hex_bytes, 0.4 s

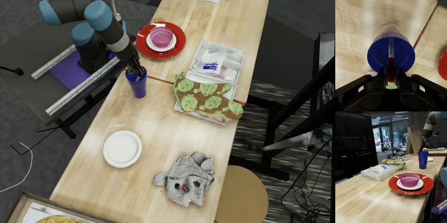R -113 729 560, 33 95 1, 0 -1 100, 12. Camera 900, 0 89 46, 100 0 0

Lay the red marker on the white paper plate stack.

70A66B50E81B9C7782FF4
